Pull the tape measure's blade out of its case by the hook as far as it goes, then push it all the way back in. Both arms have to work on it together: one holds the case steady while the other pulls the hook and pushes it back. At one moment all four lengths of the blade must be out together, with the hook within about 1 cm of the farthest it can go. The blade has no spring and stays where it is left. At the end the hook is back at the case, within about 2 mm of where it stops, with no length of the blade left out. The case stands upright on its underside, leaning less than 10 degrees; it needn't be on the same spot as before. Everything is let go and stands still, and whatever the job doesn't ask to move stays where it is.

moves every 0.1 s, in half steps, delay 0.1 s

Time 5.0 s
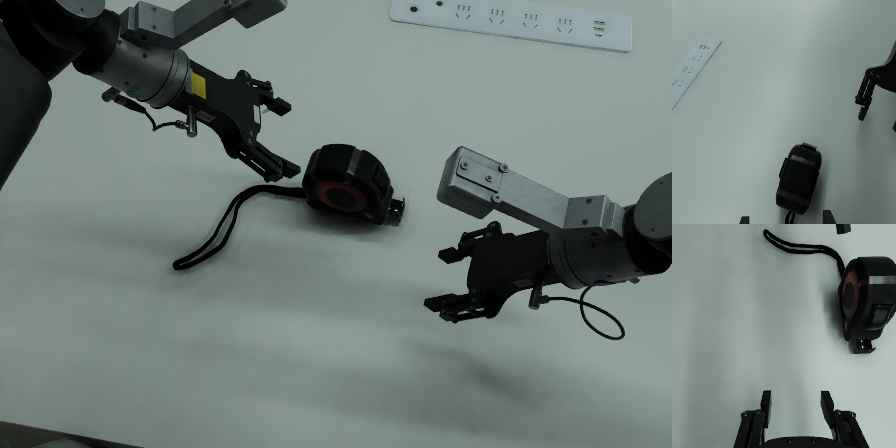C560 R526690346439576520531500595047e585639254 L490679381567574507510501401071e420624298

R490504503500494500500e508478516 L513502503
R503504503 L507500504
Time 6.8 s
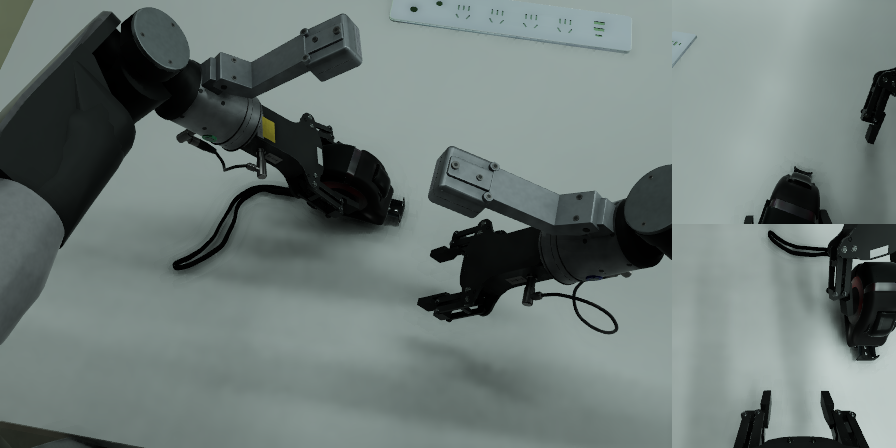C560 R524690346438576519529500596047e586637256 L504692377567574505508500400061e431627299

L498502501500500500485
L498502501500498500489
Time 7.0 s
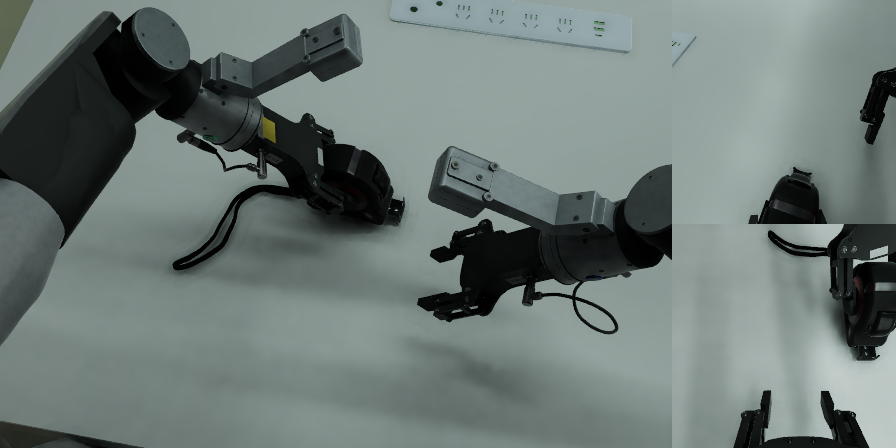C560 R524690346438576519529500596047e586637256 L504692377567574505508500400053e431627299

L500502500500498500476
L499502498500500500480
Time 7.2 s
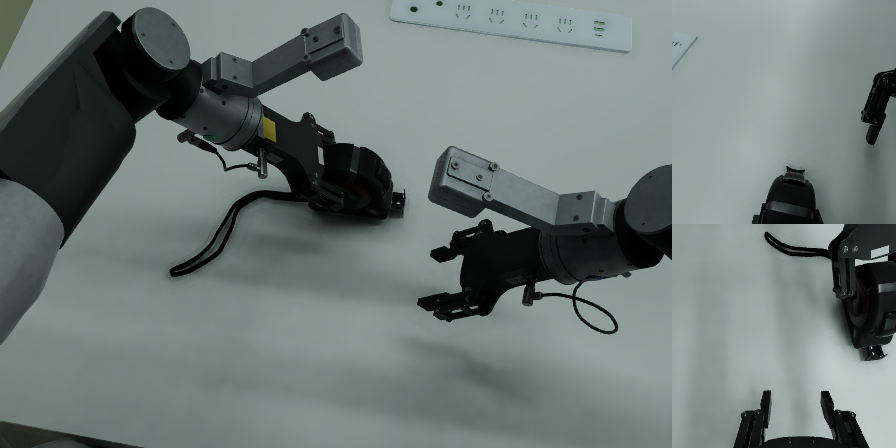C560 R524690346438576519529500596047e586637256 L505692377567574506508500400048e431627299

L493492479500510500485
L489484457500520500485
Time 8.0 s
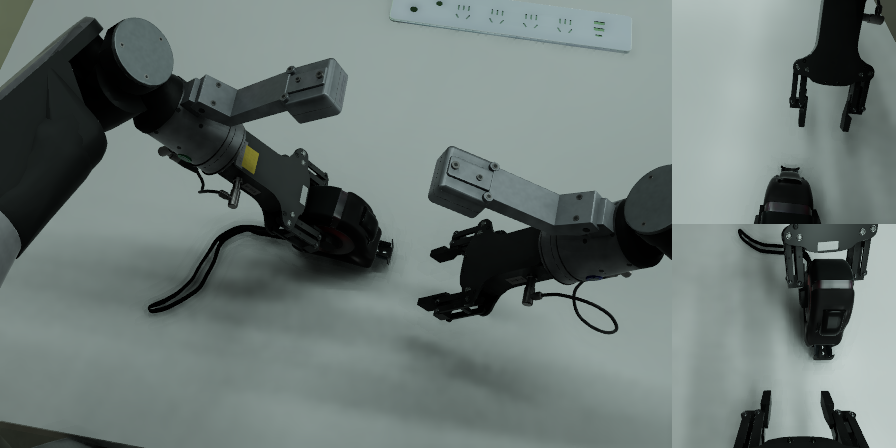C560 R524690346438576519529500596047e586637256 L501691363566575489485499401044e422626297

L498494478501512498490
L499494482502510499490
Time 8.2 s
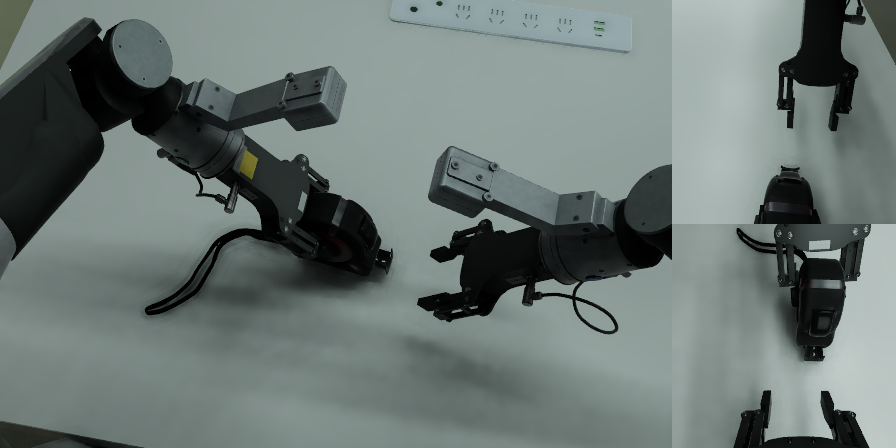C560 R524690346438576519529500596047e586637256 L500690361565575487481500402044e421626297

L500494484502508499490e489482505
L500494485499508498490e489480507
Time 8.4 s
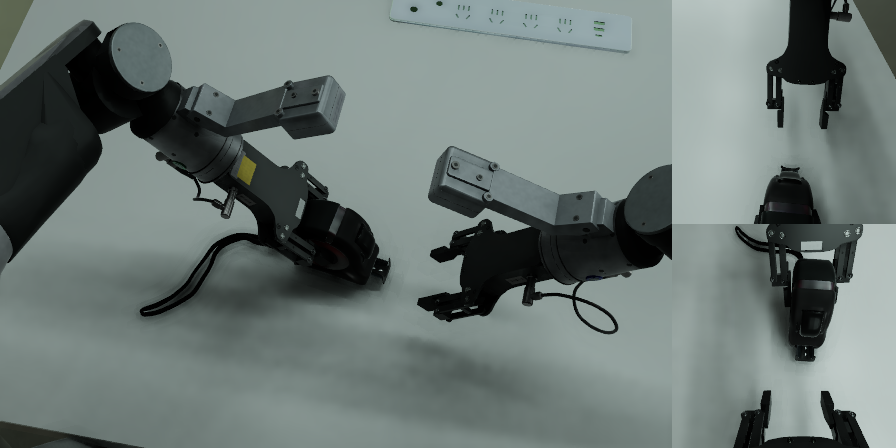C560 R524690346438576519529500596047e586637256 L500691358565574485477500403044e420625297

L495494489502508501490
L500492492502506499490
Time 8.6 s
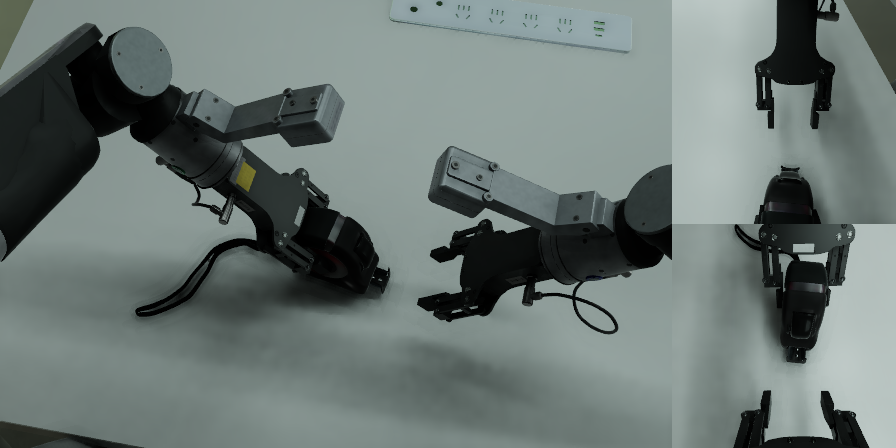C560 R524690346438576519529500596047e586637256 L499691356564575482474499403044e419624297

L502492491501506498490
L503492495
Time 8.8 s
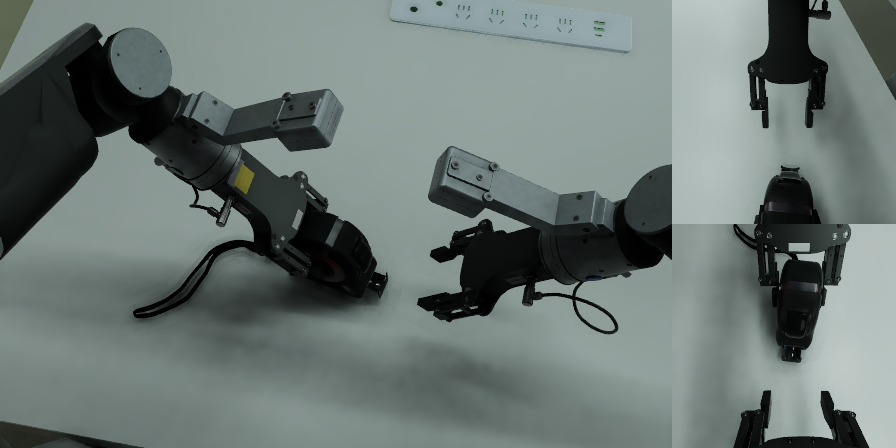C560 R524690346438576519529500596047e586637256 L499691355564575481472500404044e418624297

L502492499e497490505
L504492501e497490505
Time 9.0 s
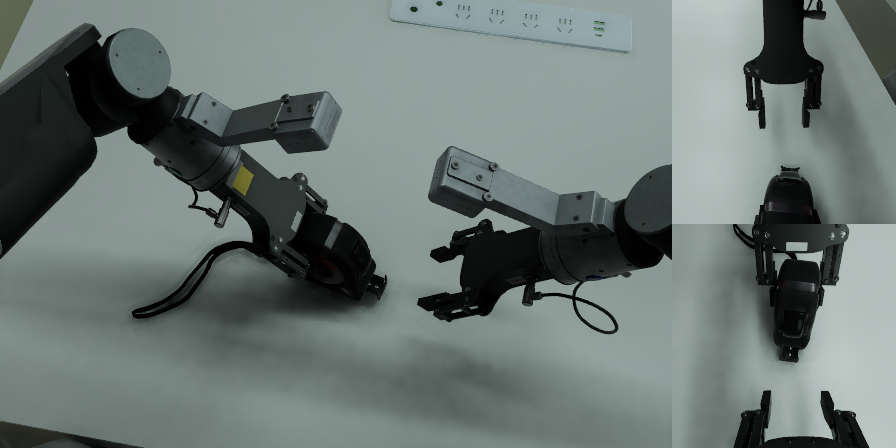C560 R524690346438576519529500596047e586637256 L499691355564575481472499404044e418623297

L503492503
L505490503
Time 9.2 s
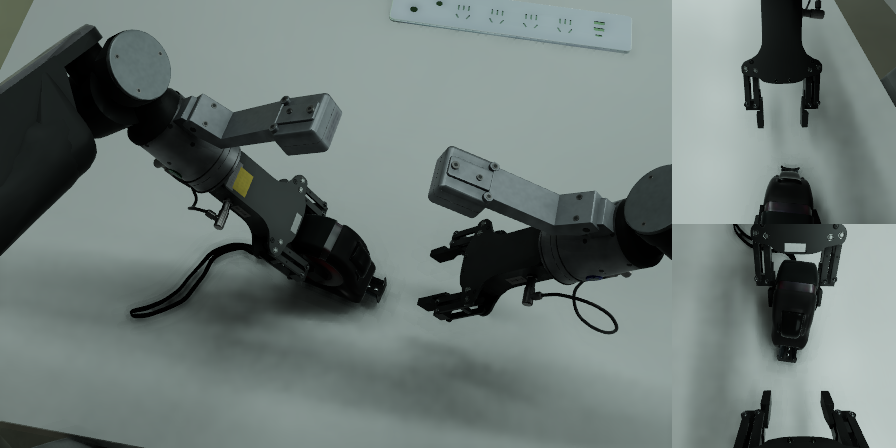C560 R524690346438576519529500596047e586637256 L499691354563575481471499404044e418623298

L505490503
L503494503
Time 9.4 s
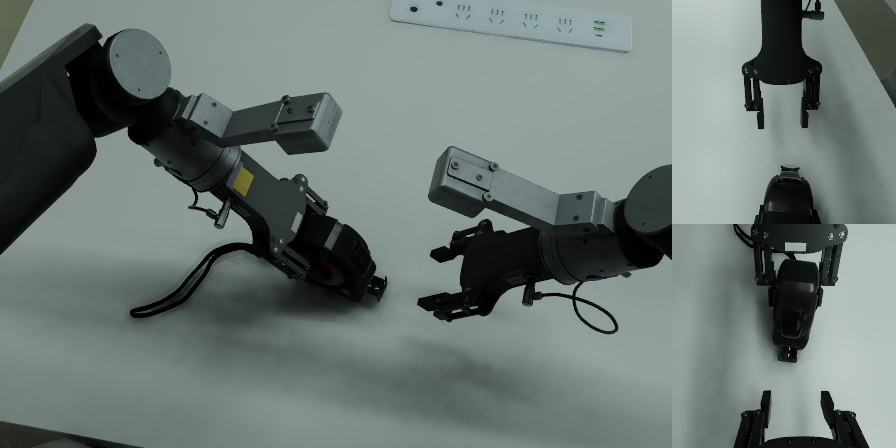C560 R524690346438576519529500596047e586637256 L499691354564575481471500404044e418623298

L502496501
hold
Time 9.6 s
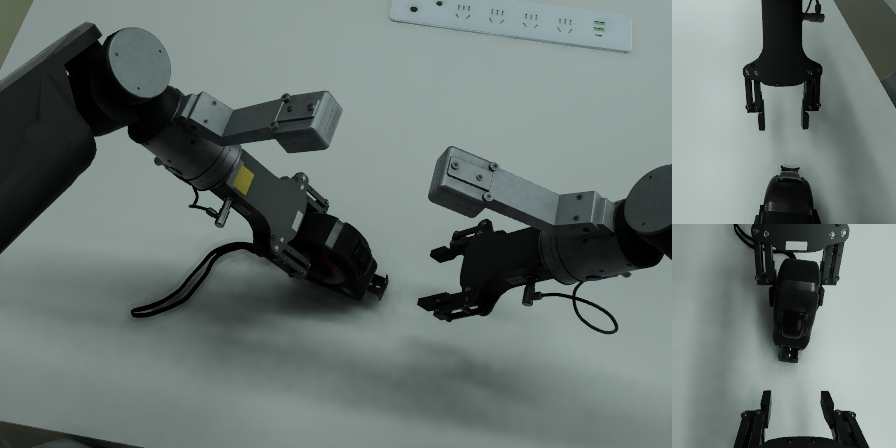C560 R524690346438576519529500596047e586637256 L499690355564575481471500404044e418622298

hold
hold
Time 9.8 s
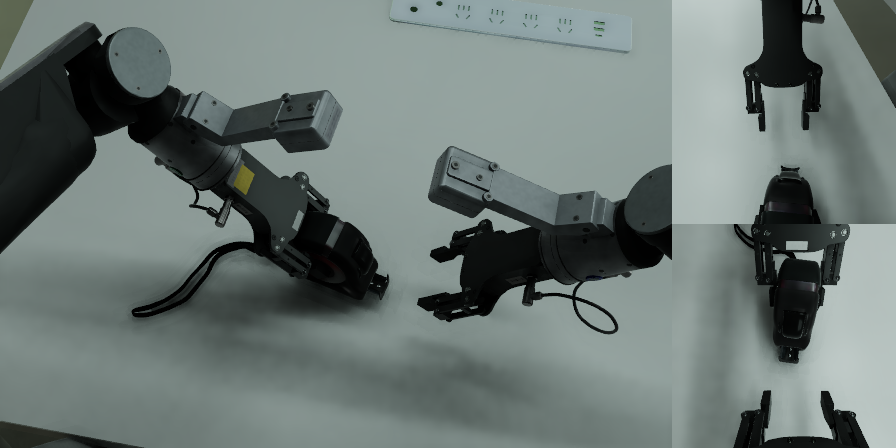C560 R524690346438576519529500596047e586637256 L499690355564574481471500404044e418622298

hold
R482512503500506500500
R466524505500514500500
R452532500498514501500
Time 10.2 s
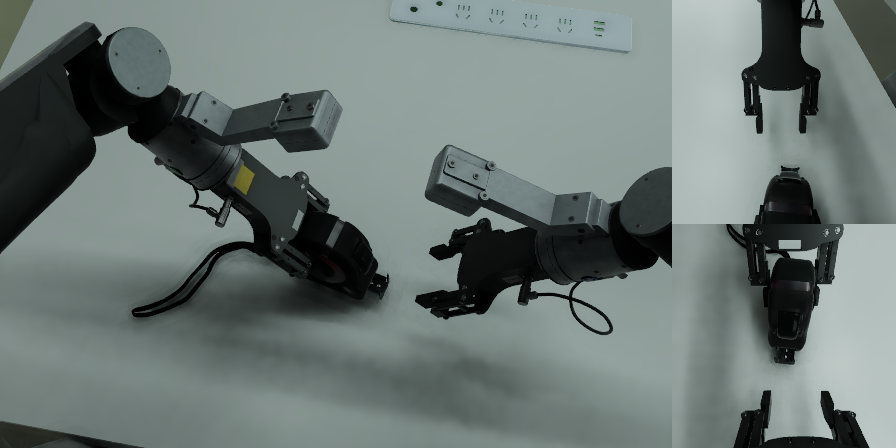C560 R523692347439577521532499595047e585638256 L499690355564574481471500404044e418622298

R452534500498514501500
R459526500500508500500
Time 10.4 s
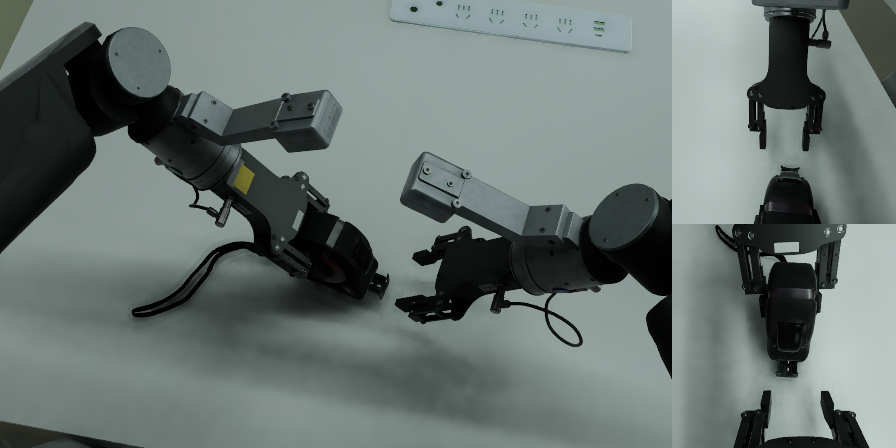C560 R519695348441577524538500593047e583640255 L499690355564574481471500404044e418622298

R468520498500504500500
R481512499
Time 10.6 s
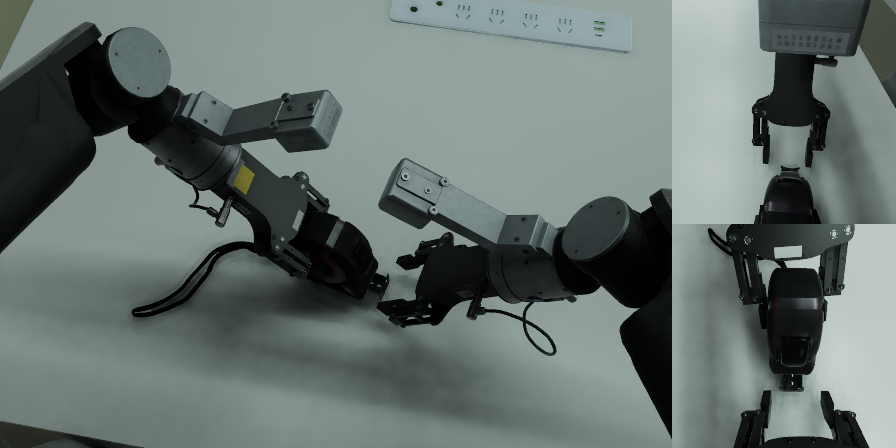C560 R515697348441577526540499592047e581642255 L499690355564574481471500404044e418622298

R489508497
R496504499498500501460
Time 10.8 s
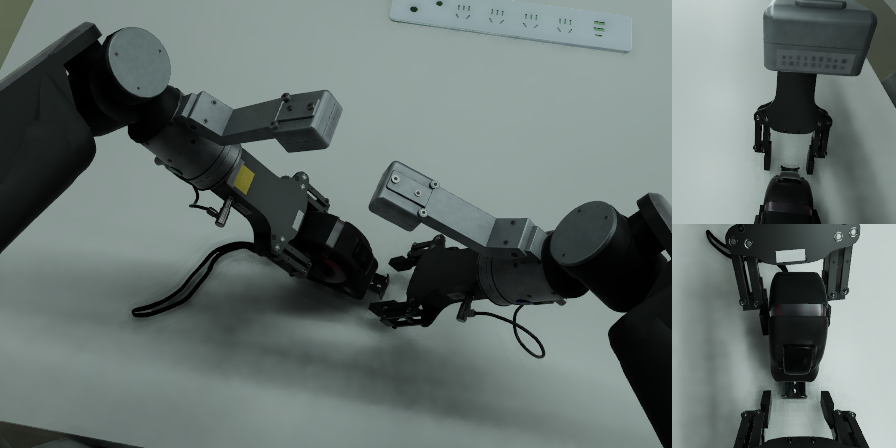C560 R514698348441577527541499591047e580643255 L499690355564574481471500404044e418622298

R498504499498500501460
R498502499500498500468
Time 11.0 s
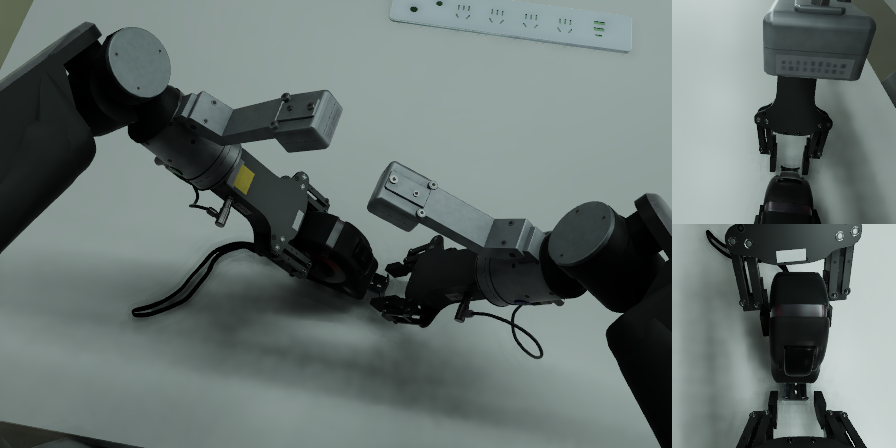C560 R514699348441577526541500591028e579643255 L499690355564574481471500404044e418622298

R498500499500498500479
R498500499500500500479
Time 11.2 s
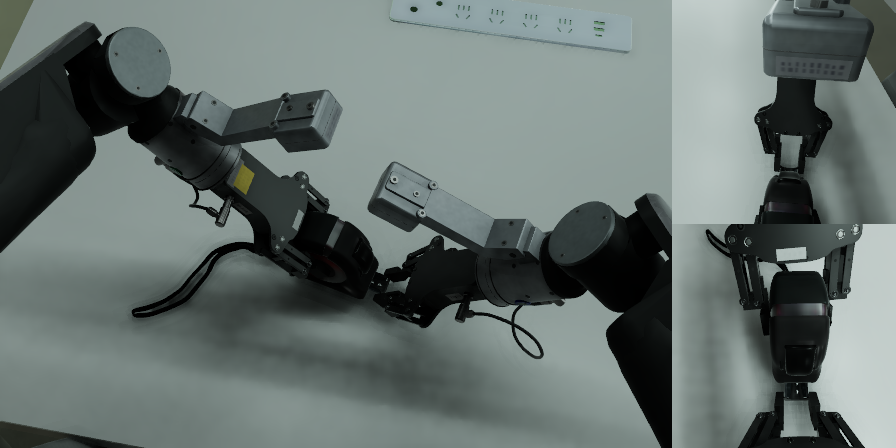C560 R514699348441577526541500591022e579643255 L499690355564574481471500404044e418622298

R498500499500500500479
R511498493
R524498488
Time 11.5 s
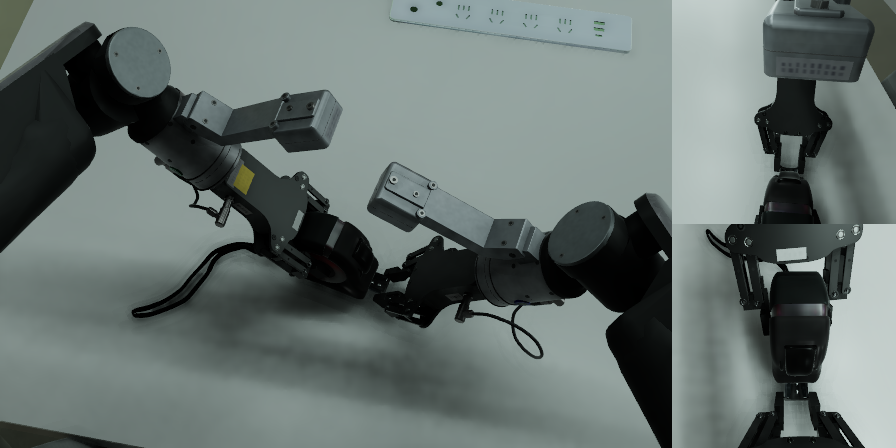C560 R514699348441577526541500591022e580643255 L499690355564574481471500404044e418622298

R544500480
R559500474
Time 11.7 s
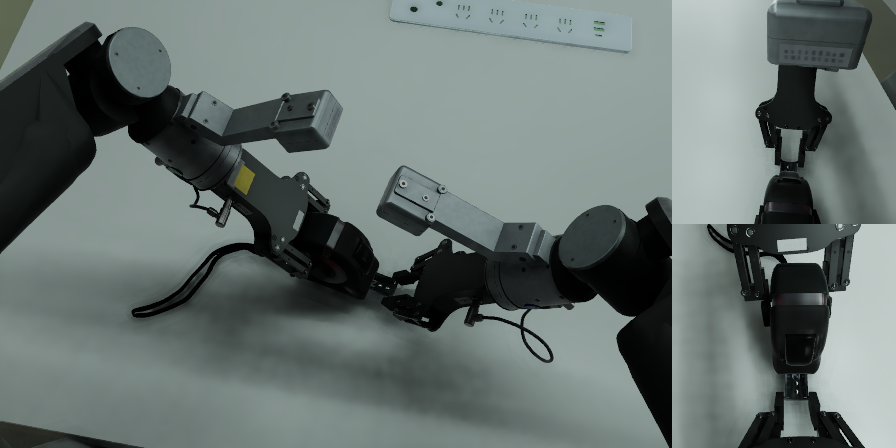C560 R517699347442577526540500591022e582643253 L499690354564574481471500404044e418622298

R567500470
R568500468
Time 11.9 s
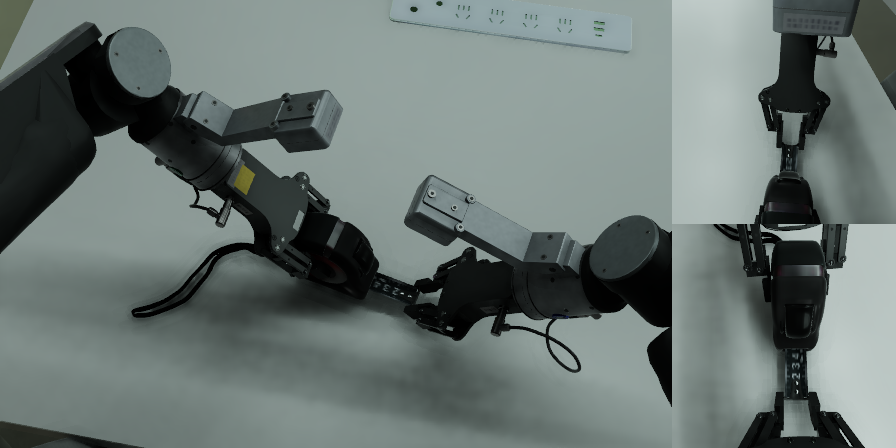C560 R523699344441577526540500592022e585642250 L499690354564574481471500404044e418622298

R562500469
R562500469
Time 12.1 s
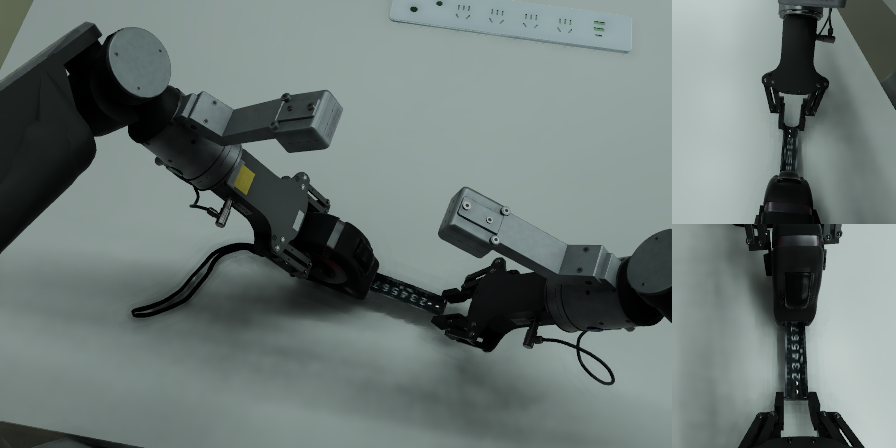C560 R529699341442577526540500591022e589642247 L499690354564574481471500404044e418622298

R566500468
R560500470
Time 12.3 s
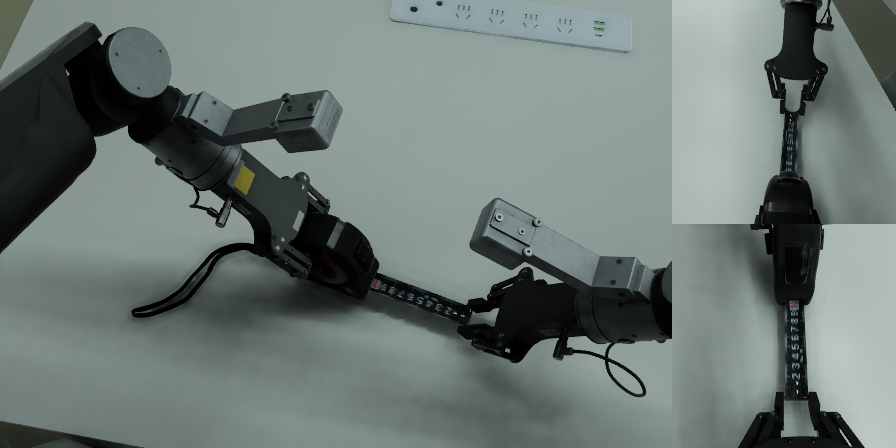C560 R536698339442577526540499591022e593640243 L499690354564574481471500404044e418622298

R560500470
R564500469
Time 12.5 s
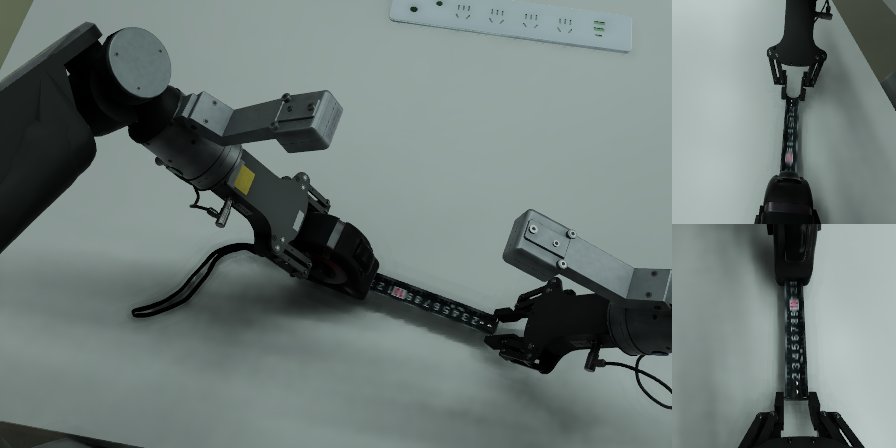C560 R542698336442577526541499591022e596639240 L500690354564574481471500404044e418622298

R560500470
R560500468e532472471
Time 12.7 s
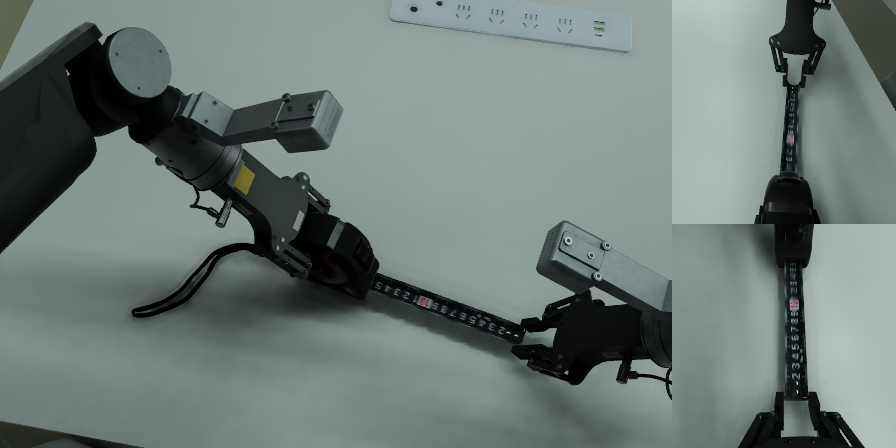C560 R548698333442577526541499591022e599637237 L500690354564574481471500404044e418622298

R562500467e532470471
R560502470
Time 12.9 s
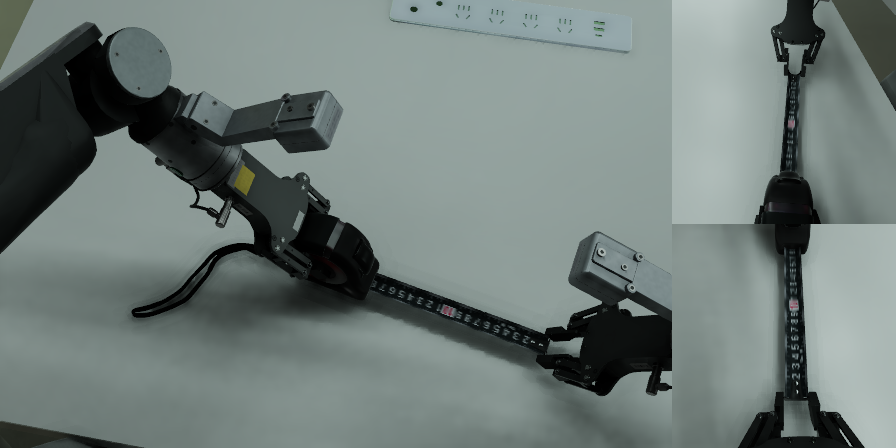C560 R554698331441576527541499591022e602635234 L499690354564574481471500404044e418622298

R536504480
R530504482
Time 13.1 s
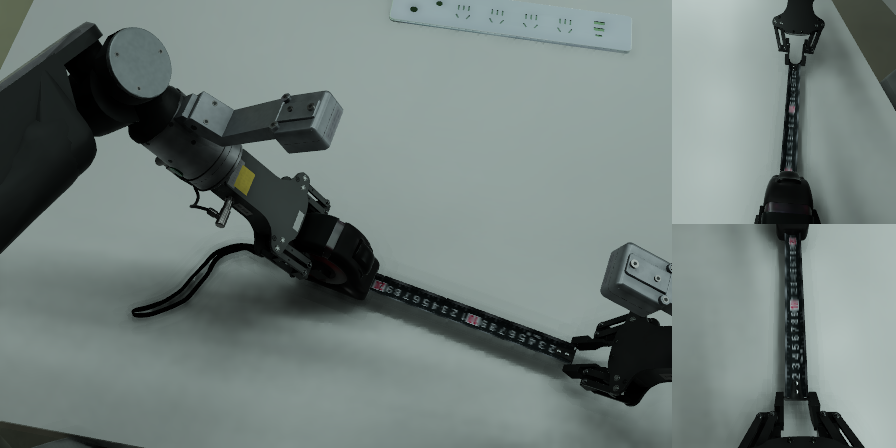C560 R559698329441576527540499591022e604633232 L499690354564574481471500404044e418622298

R530504482
R532502481
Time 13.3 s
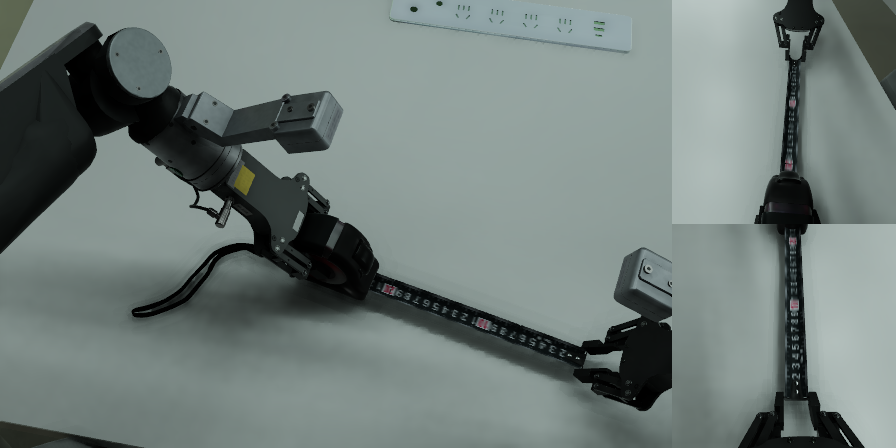C560 R562698327441576527540499591022e604632231 L499690354564574481471500404044e418622298

R525502483e514480492
R521504486e515480494
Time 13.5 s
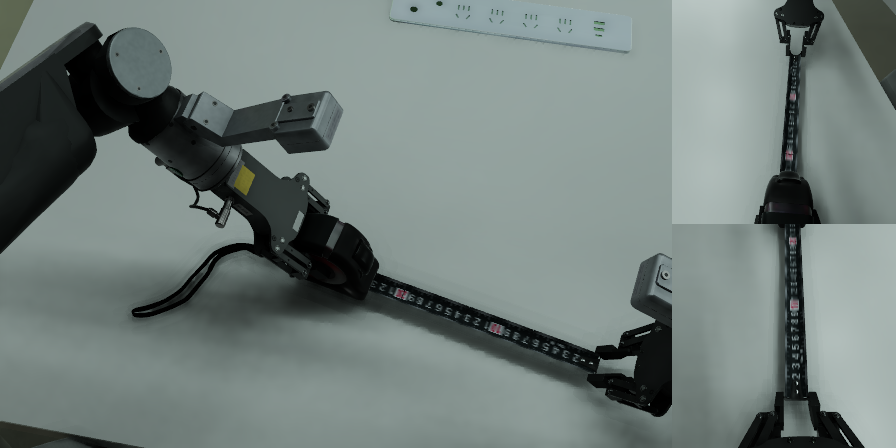C560 R564698326441576527541499591022e606631230 L499690354564574481471500404044e418622298

R519504487
R515504488
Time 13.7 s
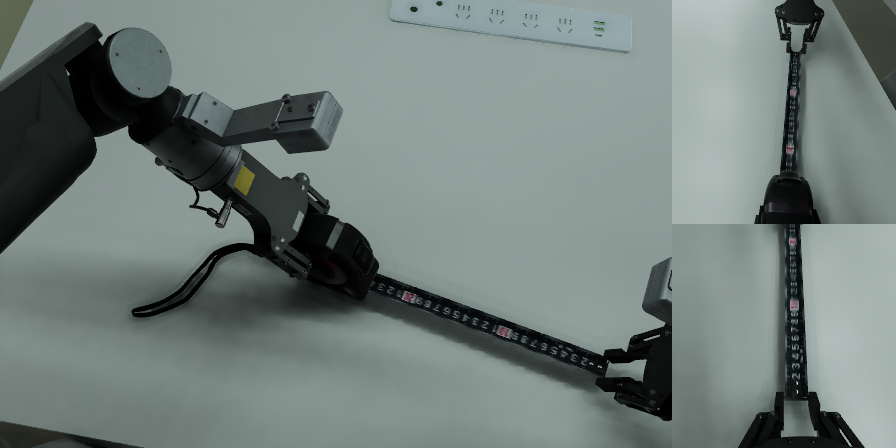C560 R566698326441576527541499591022e607630229 L499690354564574481471500404044e418622298

R515504488
R515504488
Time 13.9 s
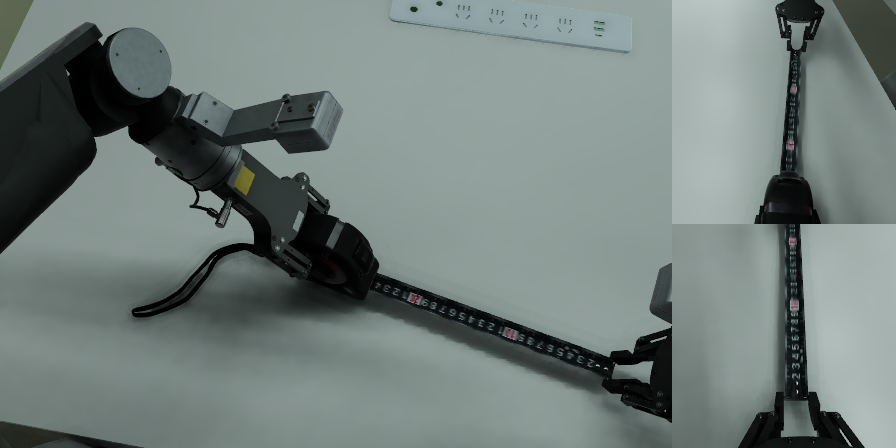C560 R568697325441576527541499591022e607629229 L499690354564574481471500404044e418622298

R513504488
R508504490
